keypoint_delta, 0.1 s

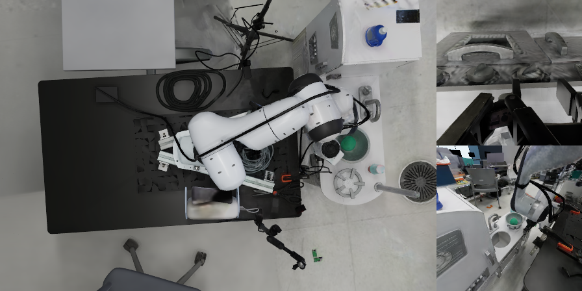R 527 1993 1, 10 99 6, -8 -5 100, 43. Camera 2029, 5 100 0, 100 -5 0

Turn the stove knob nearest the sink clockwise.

R499519496496499540502503459
